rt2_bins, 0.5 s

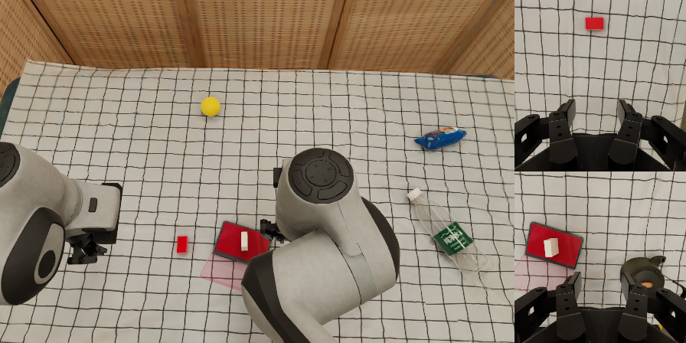R 378 -74 174, 1 -3 -100, 3 -100 3, 47. L 373 294 172, 0 1 -100, -100 -4 0, 51. Camera 231 -1 870, 37 1 -93, 3 -100 0

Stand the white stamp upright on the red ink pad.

0 128 128 128 129 129 130 113 128 128 128 128 128 128 101
